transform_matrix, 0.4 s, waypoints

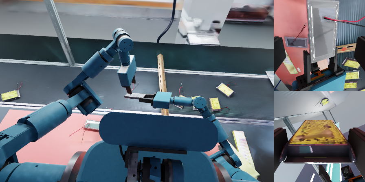R 514 17 201, 16 97 -18, -84 23 49, 58. L 525 85 279, -6 -16 -98, 98 -18 -3, 72. Camera -63 23 953, 64 3 -77, 7 -100 2
right matrix: -0.515 -0.841 0.164 0.514 -0.068 0.231 0.971 0.017 -0.854 0.489 -0.176 0.201; gripper: 0.058
left matrix: 0.170 0.983 -0.062 0.525 0.970 -0.179 -0.165 0.085 -0.173 -0.032 -0.984 0.279; gripper: 0.072

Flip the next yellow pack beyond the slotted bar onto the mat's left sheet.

right matrix: -0.063 -0.985 0.162 0.514 -0.162 0.171 0.972 0.017 -0.985 0.035 -0.171 0.203; gripper: 0.047
left matrix: 0.170 0.984 -0.059 0.525 0.969 -0.178 -0.173 0.084 -0.181 -0.028 -0.983 0.280
